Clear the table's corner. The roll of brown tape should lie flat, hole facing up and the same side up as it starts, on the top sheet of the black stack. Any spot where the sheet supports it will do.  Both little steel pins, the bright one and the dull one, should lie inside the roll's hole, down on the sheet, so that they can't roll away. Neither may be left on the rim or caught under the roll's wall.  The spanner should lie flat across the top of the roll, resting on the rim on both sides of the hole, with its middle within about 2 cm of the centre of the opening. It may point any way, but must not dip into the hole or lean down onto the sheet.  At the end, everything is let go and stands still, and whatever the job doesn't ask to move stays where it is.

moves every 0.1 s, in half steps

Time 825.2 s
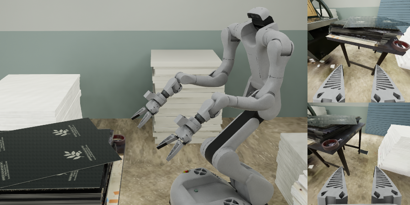C520 R469716746429565474464498593119e609657791 L510712640427562472464500593119e652656684 E500533

R507492503511490504460 E500503
R517486507522478509460
R519488516530474510460
R520490521533476509460
R519486518530476510467
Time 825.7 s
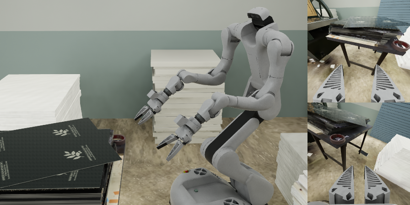C520 R473713746429565473448477582036e609658801 L510712640427562472464500593119e652656684 E500533

R518484520530474510492
R518486520531474508500
R518486520531476508500
R514480519530476510500
R512478518530474510500
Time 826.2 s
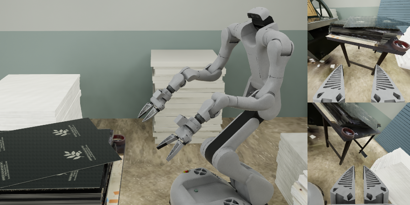C520 R479710748430567474434455560033e605656817 L510713640427563472464500593119e652656684 E500533

R512478520530474510500
R510478519530474510500
R512478518531474508500
R510474519531476508500
R505472519530476510500
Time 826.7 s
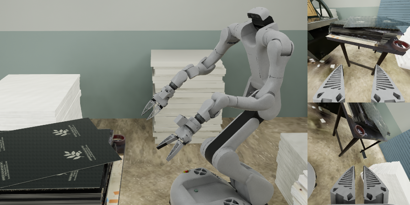C520 R485707750432569475426439529033e596650831 L510712640427563472464500593119e652656684 E500533

R506472517530474510500
R506472517529474509500
R503470519529474509500e464460537
R504472517529474507500e465458533
R512476509528472505500
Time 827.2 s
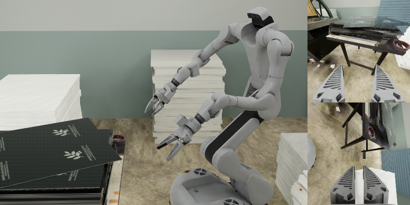C520 R490704753435572477427432494033e587640841 L510712640427563472464500593119e652656684 E500533

R507468509527472507500
R504466510527472507500
R505468509527472507500
R505468509527472507500
R506468507527472507500
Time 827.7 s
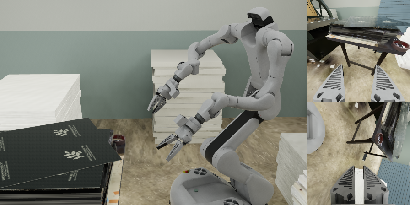C520 R494700756438576480435436460033e579628848 L510712640427562472464500593119e652656684 E500533

R506470507526472504500e487468516
R510472506526470504500e490470515
R516478509527470502500
R516478509527470502500
R510476506525470501500
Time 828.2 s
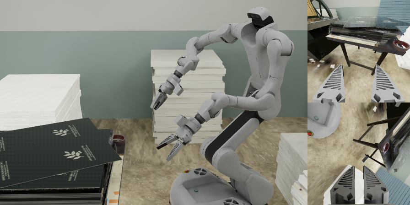C520 R498695758442580483450448431033e576621851 L510712640427562472464500593119e652656684 E500533

R514478508526470500500
R514478508526470500500
R514478508525468501500
R514478508526468500500
R513478510526468500500
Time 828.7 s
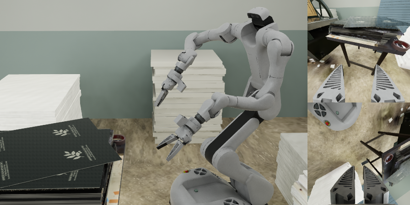C520 R503691760447584486471467410033e573614853 L510712640427562472464500593119e652656684 E500533

R516478509524468499500
R518482509525468497500
R518482509524468494500
R516482509524468494500e478468496
R512480509523468496500
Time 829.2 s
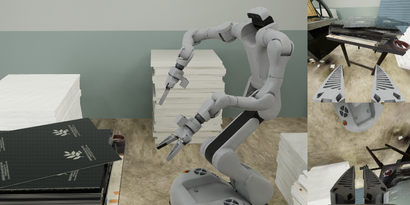C520 R509688762455589490497488401033e569609852 L510712640427562472464500593119e652656684 E500533

R504468506522468498500
R510476508521468496500
R505484504512480498500
R496488500504494501500
hold
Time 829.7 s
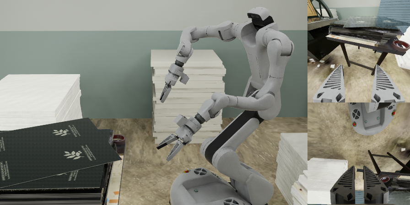C520 R511685763458591493514499401033e565604850 L510712640427562472464500593119e652656684 E500533

R496496499
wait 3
B505499504
B509498508
B514496512
B518495513
B520494515
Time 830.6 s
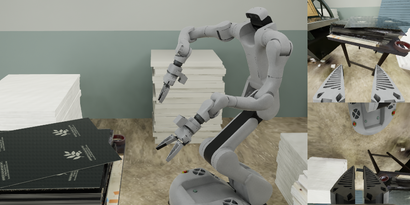C520 R507684761458590492516499401033e561604849 L509712638428562470462500593119e650656684 E500533

B521493516
B521493516
B521493516
B521493516
B521493516
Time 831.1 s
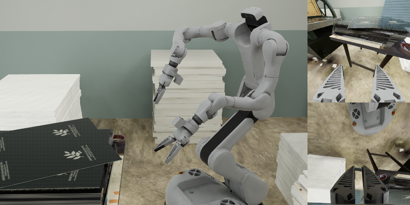C520 R500684756458590491520499402033e551604846 L507712633429562468458500591119e646656684 E500533

B521493516
B521493516
B521493516
B521493516
B521493516
